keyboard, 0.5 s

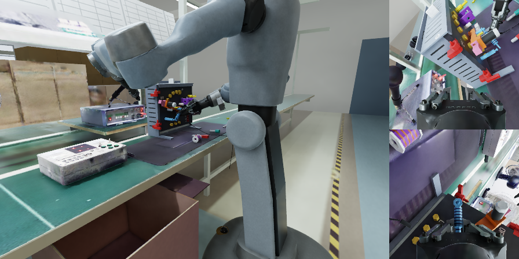R -85 183 1092, -92 39 0, -34 -82 -46, 16. L -272 82 975, 8 57 82, 58 64 -50, 29. Camera 309, 0 24 97, 100 0 0

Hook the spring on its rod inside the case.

R> a3 f2 s2 e1 x16
